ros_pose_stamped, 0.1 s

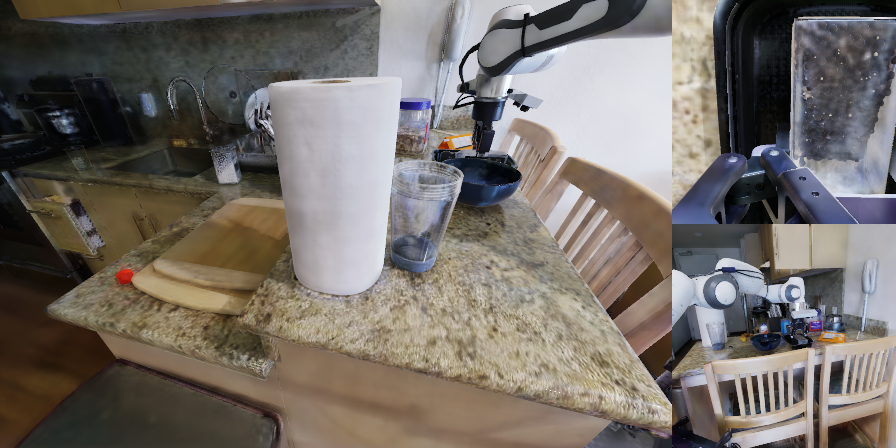R 717 -255 38, -2 -2 -100, -62 78 0, 56. Camera 336 533 304, 69 -50 -53, -60 -80 -2
pose: {position: {x: 0.7172, y: -0.2550, z: 0.0383}, orientation: {x: 0.331, y: -0.944, z: 0.005, w: 0.011}}
gripper: {position: 0.0562}

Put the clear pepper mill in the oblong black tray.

gripper: {position: 0.0716}
